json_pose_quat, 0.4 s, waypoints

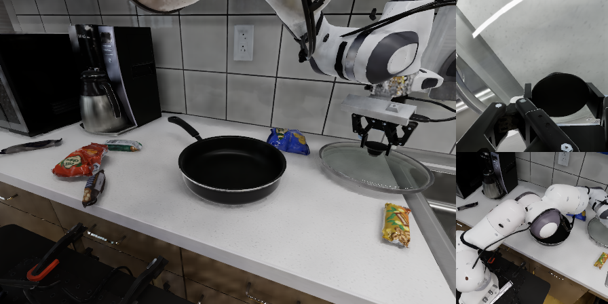R 666 -517 78, 21 -16 -96, 51 86 -3, 59. Camera 15 -318 347, 83 30 -47, 34 -94 2
{"arm": {"position": [0.666, -0.517, 0.078], "rotation": [0.126, 0.262, 0.956, -0.051], "gripper": 0.059}}

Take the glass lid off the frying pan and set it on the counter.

{"arm": {"position": [0.679, -0.513, 0.061], "rotation": [0.141, 0.264, 0.953, -0.039], "gripper": 0.083}}
